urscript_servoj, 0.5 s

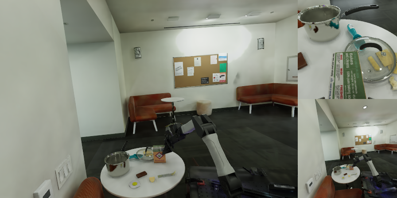R joints -61 128 95 -17 -54 -42, 361 -395 82, 89 7 -44, 6 -100 -4, 73. Camera 209 696 647, 21 -97 -14, -98 -20 -9
servoj([-1.0582, 2.2310, 1.6625, -0.3042, -0.9486, -0.7258])
rq_move(4)

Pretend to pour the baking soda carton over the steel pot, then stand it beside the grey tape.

servoj([-1.0001, 2.3327, 1.7905, -0.3146, -0.9463, -0.7316])
rq_move(143)
